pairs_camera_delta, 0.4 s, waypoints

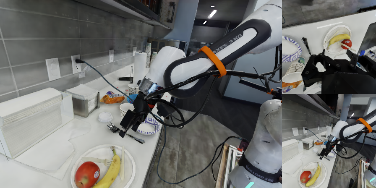R -50 149 517, -46 87 20, -42 -2 -91, 88. Camera 484, 11 -91 -40

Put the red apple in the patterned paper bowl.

position x=-54 y=+27 z=-61 rotation rx=+16.9 ry=-21.2 rz=-2.4 grip=+1
